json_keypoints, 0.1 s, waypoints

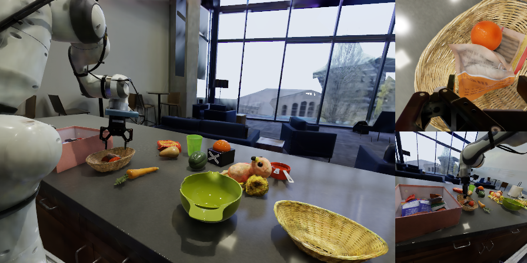R 498 247 76, -27 -13 -95, -77 62 14, 79. Camera -127 -444 382, 89 39 -23, 41 -91 4
{"arm": {"points": [531.1, 262.5, 190.2, 536.2, 216.1, 69.2, 460.4, 277.7, 82.5]}}

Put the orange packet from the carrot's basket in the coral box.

{"arm": {"points": [536.4, 258.7, 171.5, 534.7, 221.2, 47.5, 458.8, 278.5, 69.7]}}
